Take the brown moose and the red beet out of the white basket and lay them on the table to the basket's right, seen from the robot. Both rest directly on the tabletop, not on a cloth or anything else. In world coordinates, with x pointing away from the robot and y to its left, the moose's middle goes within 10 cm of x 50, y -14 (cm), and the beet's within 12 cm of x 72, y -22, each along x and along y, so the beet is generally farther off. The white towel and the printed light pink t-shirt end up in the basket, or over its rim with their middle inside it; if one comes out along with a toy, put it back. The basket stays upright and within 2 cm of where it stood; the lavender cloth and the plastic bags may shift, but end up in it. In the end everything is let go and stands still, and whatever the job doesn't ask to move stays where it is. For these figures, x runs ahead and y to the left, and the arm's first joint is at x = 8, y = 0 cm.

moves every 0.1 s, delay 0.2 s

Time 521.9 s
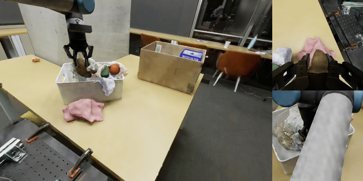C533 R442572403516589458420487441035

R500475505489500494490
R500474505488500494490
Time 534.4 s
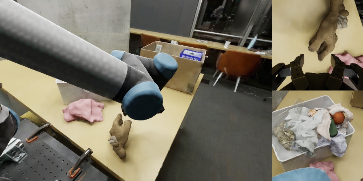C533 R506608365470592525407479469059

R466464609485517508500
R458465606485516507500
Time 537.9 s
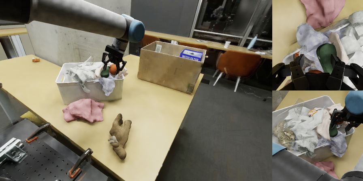C533 R470592432468595505407467516059

R481507502499500490500
R484506502499500491500
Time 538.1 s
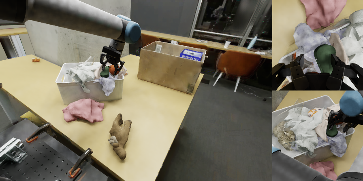C533 R468594432471596504406471516059

R487509501498500490500
R491511501498500489500
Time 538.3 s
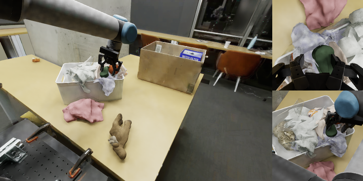C533 R466595432475597504405474516059

R494513500498500488500
R496515500498500488500
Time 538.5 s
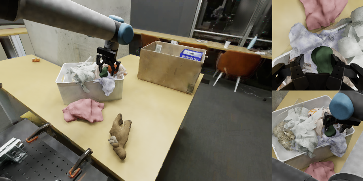C533 R464596433478598503404478516059

R497512500499500490460
R499509499499500493460
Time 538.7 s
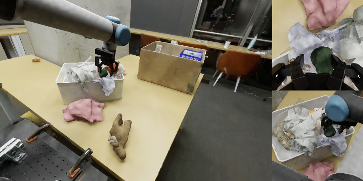C533 R463598433483598502403483516059

R500505499499500496460
R500502499
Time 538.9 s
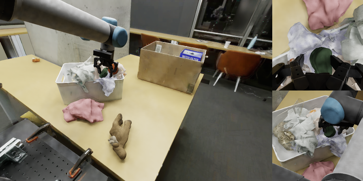C533 R463599433487599502402487516059

R500500499500500499460
R500500499500500499465
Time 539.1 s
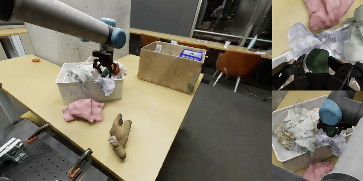C533 R463600433489599501402489516042

R500500499500500499472
R500499499500500499472
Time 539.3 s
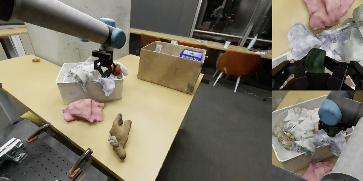C533 R463600433489599501402489516029

R500499499500500500472
hold
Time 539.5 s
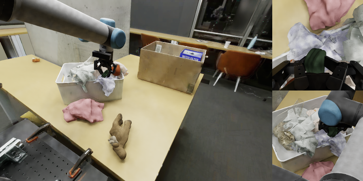C533 R463600433490599501402490516029

hold
hold
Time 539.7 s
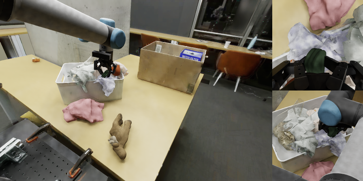C533 R463600433490599501402490516029

hold
R501495496
R501490493
R501486489
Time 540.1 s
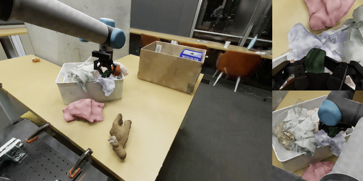C533 R463600432490599501402490516029

R501484487
R501484485
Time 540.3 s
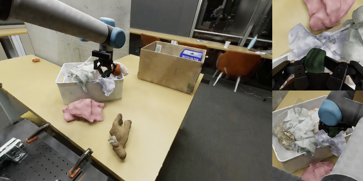C533 R463599432490599501402490516029

R501484484
R501483483
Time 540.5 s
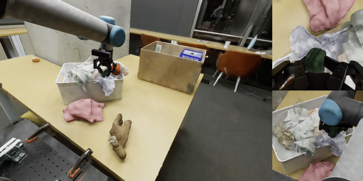C533 R463598430490599501402490516029

R501483482
R501484483
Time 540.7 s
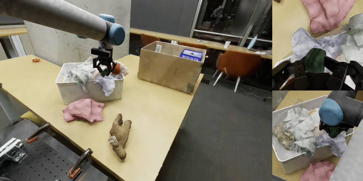C533 R463596428490599501402490516029

R501485482
R501486482
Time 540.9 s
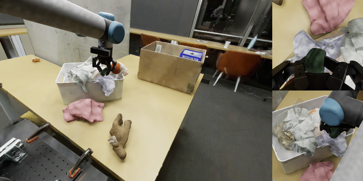C533 R463594426490599501402489516029

R501486481
R501486480
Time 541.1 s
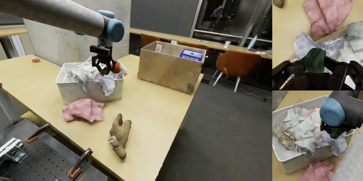C533 R463592424490599501402489516029

R501486479
R501486479
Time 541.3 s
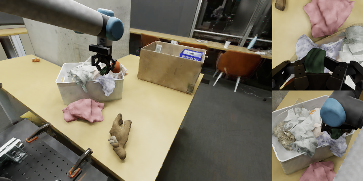C533 R463590422489599501402489516028

R501488482
R501488482
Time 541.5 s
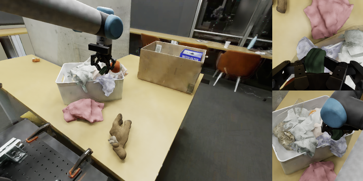C533 R463588420489599501402489516028

R502487482
R502487481
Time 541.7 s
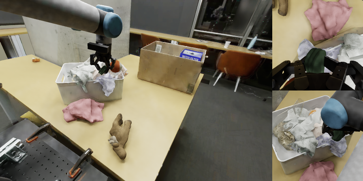C533 R463587417489599501402489516028

R502486480
R502486479
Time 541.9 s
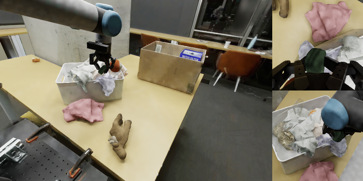C533 R463585415489599501402489516028

R501486479
R501488482
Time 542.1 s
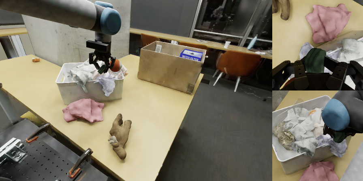C533 R463583413489599502402489516028

R501488482
R501488482
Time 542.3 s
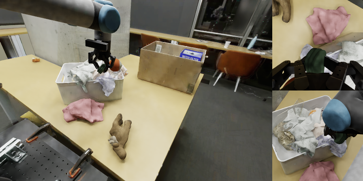C533 R463582411489599502402489516028

R502487481
R502487480
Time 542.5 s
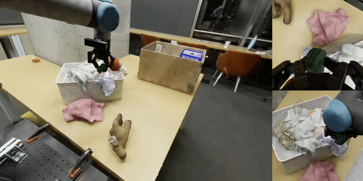C533 R463580409489599502402489516028

R502486479
R502487479
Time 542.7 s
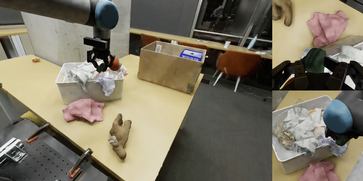C533 R464579407489599502402489516028

R501490484
R501493489
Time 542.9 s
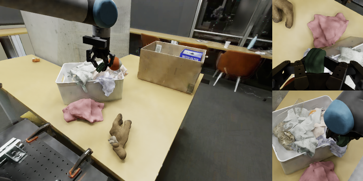C533 R464577404489599502402489516028

R501496493
R501498496
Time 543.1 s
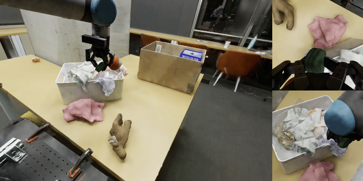C533 R464576402489599502402489516028

R501500498
hold
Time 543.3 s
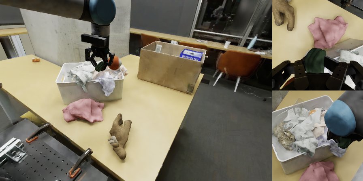C533 R464575401489599502402489516028

hold
hold
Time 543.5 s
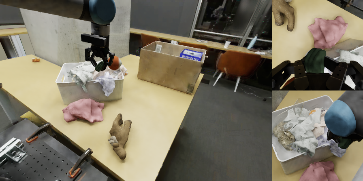C533 R464575401490599501402489516028

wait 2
R516511501500501499490
R556539500499504497490
R608580492497508495490
R601575492497508496490
R580561491498506497490
